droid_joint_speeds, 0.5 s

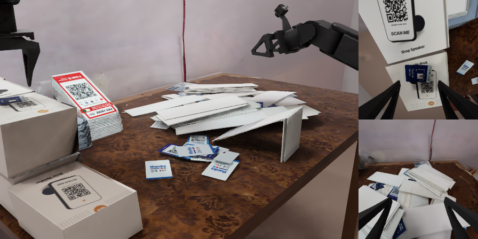R joints 3 4 -3 -112 -6 0 43, 437 -234 193, 92 0 -39, -1 -100 -1, 99. L joints 62 -58 -65 55 75 -16 -81, 489 516 210, 2 0 -100, -20 -98 0, 68. Camera -189 734 358, 68 -65 -33, -69 -72 -1

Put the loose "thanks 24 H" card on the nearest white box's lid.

[0.00, 0.00, 0.00, 0.00, 0.00, 0.00, 0.00, 0.01, -0.09, -0.11, -0.23, 1.07, 0.03, 0.74, 0.05, 0.31]
